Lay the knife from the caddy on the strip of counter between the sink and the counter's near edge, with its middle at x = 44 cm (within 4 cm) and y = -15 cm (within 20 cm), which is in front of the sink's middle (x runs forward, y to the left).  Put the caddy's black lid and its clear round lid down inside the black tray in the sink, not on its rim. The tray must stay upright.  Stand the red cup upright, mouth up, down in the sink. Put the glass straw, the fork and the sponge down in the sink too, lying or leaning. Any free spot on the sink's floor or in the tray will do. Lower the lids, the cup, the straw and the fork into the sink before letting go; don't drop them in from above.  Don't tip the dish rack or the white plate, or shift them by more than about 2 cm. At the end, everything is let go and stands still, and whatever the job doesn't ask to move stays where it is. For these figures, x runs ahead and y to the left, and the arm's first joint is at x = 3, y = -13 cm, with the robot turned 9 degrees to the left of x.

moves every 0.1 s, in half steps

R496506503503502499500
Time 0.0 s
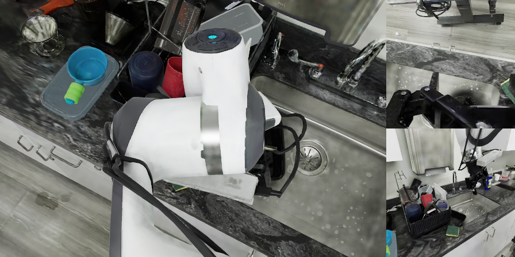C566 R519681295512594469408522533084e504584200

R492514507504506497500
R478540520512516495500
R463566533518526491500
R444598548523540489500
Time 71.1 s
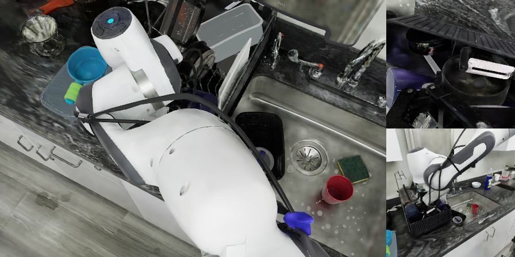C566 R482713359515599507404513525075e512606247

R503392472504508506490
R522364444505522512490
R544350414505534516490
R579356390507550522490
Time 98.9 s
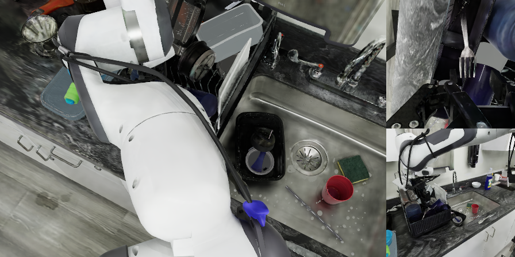C566 R480701364507599492526506596044e501614254

R501546494
R502556496502496501500
R500558500
R501554503
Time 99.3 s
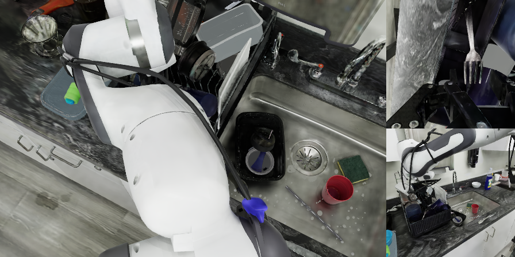C566 R480708362508599490525508597044e501614255

R500544504
R502536505
R501526507
R501520507
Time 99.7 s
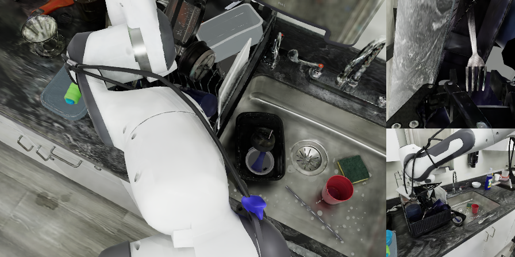C566 R481712362508599490525508597044e501615255

R501514507
R498512508
R498512508
R498512508
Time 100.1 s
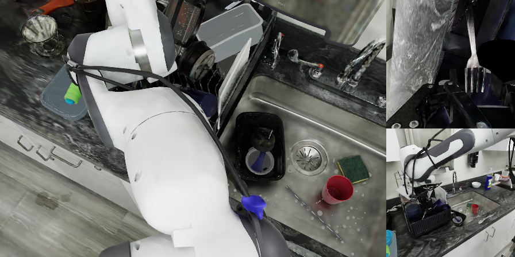C566 R480712362507599491525507597044e501615255

R500510504504498502460
R504506502502500501460
R504502502502500501460
R504498502500500500470
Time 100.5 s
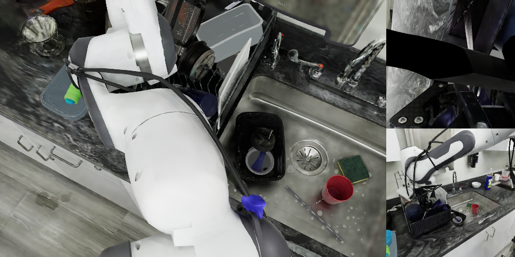C566 R480713363507599492524506597024e501615255

R503498499500500500476
R503498499500500500476
R503498499500500500476
hold
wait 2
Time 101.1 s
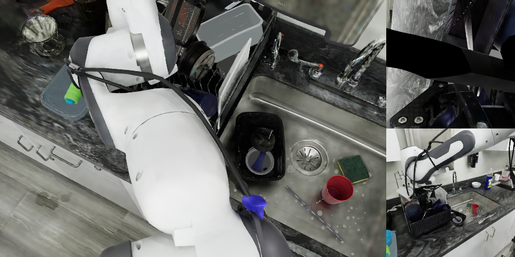C566 R480713363507599492524506597024e501615255

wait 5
R501498498
R504496497501502498490
R506492496500506500490
R510488494500512500490
R512482490500522500490
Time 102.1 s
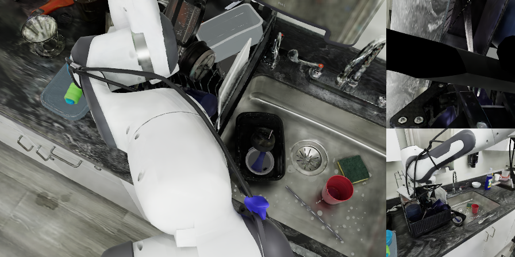C566 R481713363507599492525506597024e502614255

R512478486500530500490
R509476482498538499490
R506474479497544501490
R504470475497542501490
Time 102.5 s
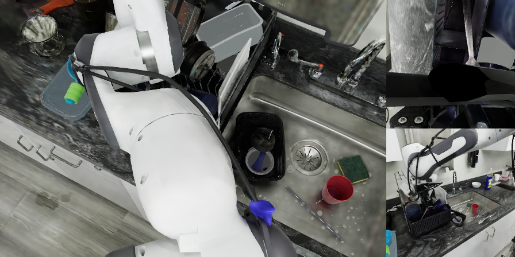C566 R484710362507600493540504592024e503612253

R501466471496540503490
R502454470496532503490
R504442471495524504490
R509424469495518504490
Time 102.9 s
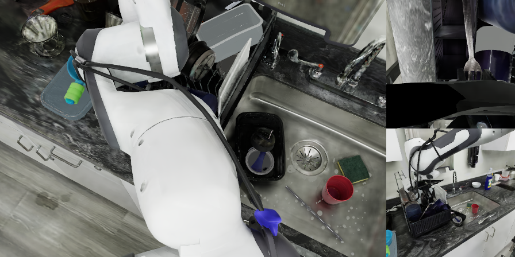C566 R486704360506600493551503586024e503609250

R512410468495514504490
R518396464495510506490
R520388461496506507490
R535388448501500521490
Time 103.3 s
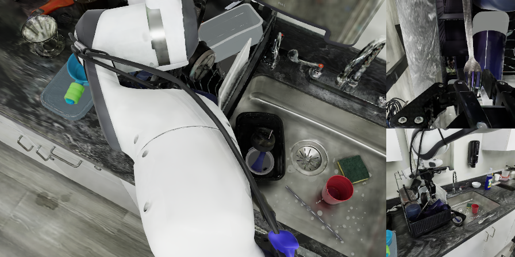C566 R491690357505600493553504585024e505603244

R548394437506494532490
R578422409511490544490
R601446390517486551490
R616486378522484549490
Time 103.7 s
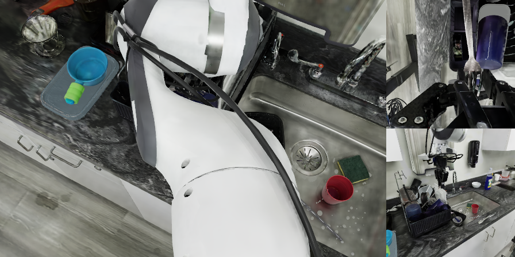C566 R505679347485599497547510588024e511594231

R624518372524486546490
R621552378523488539490
R615572386521490533490
R608590403520490526490
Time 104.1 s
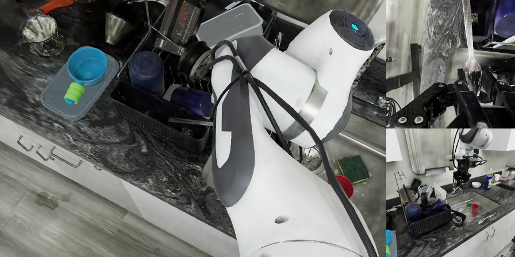C566 R527687328467594503538510592024e515588217

R603600418518492523490
R596614435517494520490
R593622449516494517490
R588636469514496516490
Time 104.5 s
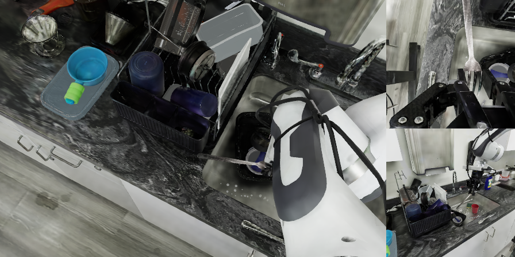C566 R544705313459591508533507594024e520588216

R588650482513496514490
R581662499510496512490
R579672509509498509490
R570680522509498509490
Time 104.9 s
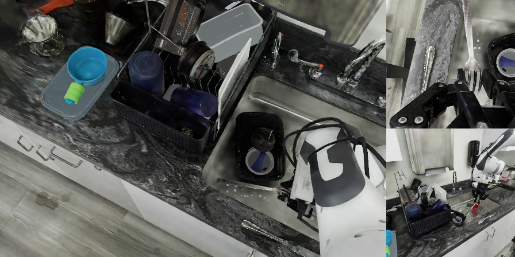C566 R556729306455589509530505595024e530595226

R568684535507500508490
R563688548507500508490
R559692557506500505490
R549684563506502505490
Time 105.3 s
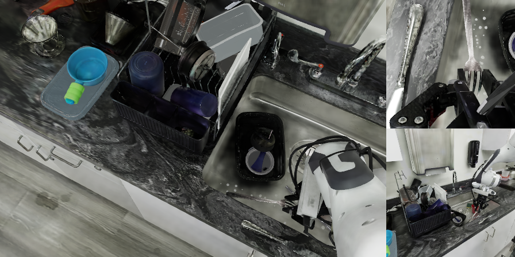C566 R563756305453588510529505596024e542609239

R539674565506502505490
R527646561507502504490
R523620557505504503490
R517584551505504503490
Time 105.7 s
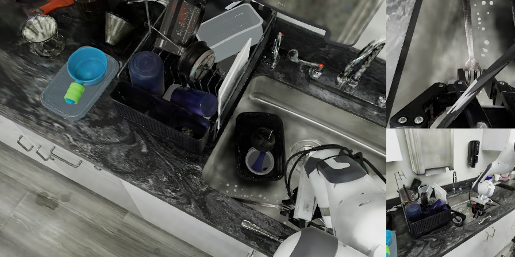C566 R566777307452587509528505596024e549624247

R514558548505504503490
R511536544506504501490
R510522541506504501490
R508514538506504501490
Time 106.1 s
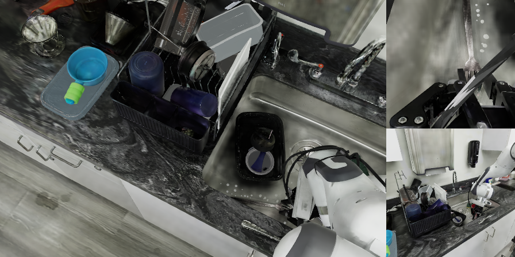C566 R567782309452587509527505596024e551629250

R507512535505506503490
R506510532505506503521
R504510531505504503521
R505512530505504503521
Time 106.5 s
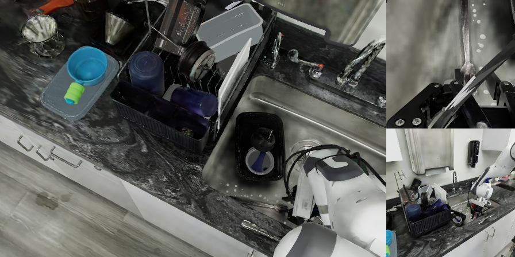C566 R567782310452587511528504596037e551630250

R504510527504504502513
R503510517
R501506507
hold
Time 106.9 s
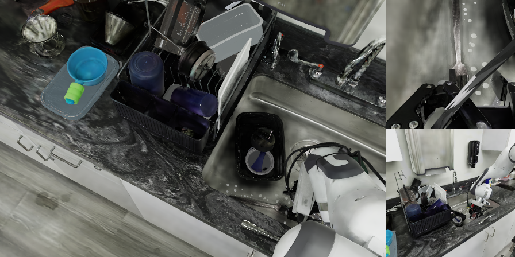C566 R568783313452587513530503595045e552632251

hold
R498496499
R496494498
R497494496
R497496496
R497496496
R497496496
R497496496
R497496496
R497496496
R497496496
R497496496
R499496497
R499496497
R499496497
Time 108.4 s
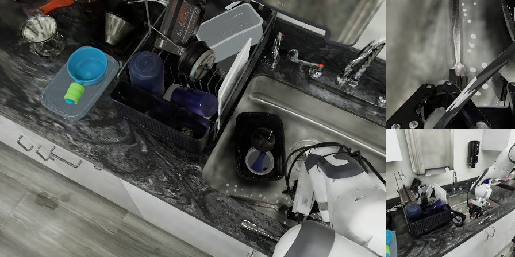C566 R568783314451586513530503595045e552632251

R499496497
R499498497
hold
hold
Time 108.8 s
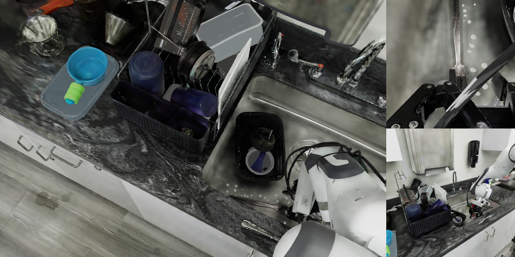C566 R568783313451586513530503595045e552632251

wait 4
R501496498
R501492498
R502472501
R502454501499500497500
R506420505498500490500
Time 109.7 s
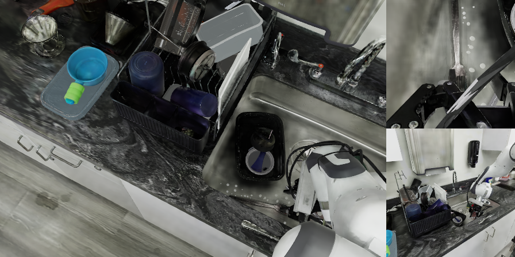C566 R568779314452587513530502596045e550629250

R507392508495500484500
R508364511492500476539
R510346512489500469539
R509338509487500464536
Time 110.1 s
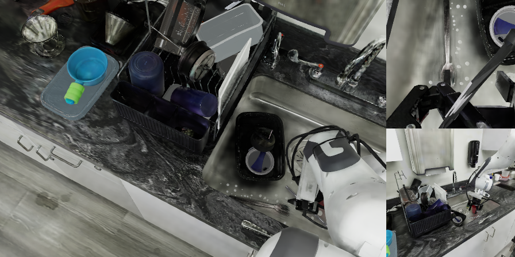C566 R571761317462592511529501596062e542616246

R511338505488502462527
R510356498489502465517
R510376494490502468508
R508414488491502478500
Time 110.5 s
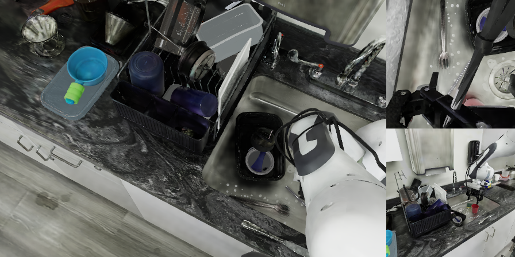C566 R572738319478597507529500596084e530603239

R505446489494502486500
R505478489496502491500
R508496493496502494500
R509504496496502495500
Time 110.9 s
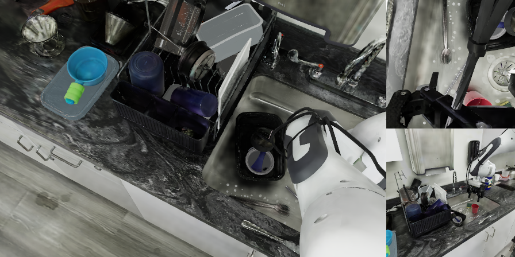C566 R572733318481598506529500596084e527600236

R509504500496502495500
R508502502496502494500
R507502504
R506502505
